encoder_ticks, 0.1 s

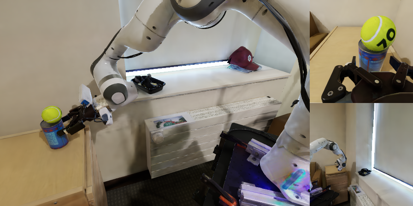R joints -3 60 13 -86 110 138 28, 763 235 74, 55 76 -34, 81 -59 0, 90. Camera 160 458 484, 47 -73 -50, -84 -54 0
2018,2730,2197,1067,3295,3613,2363,90

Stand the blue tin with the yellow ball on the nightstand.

1951,2584,2199,883,3292,3570,2343,90
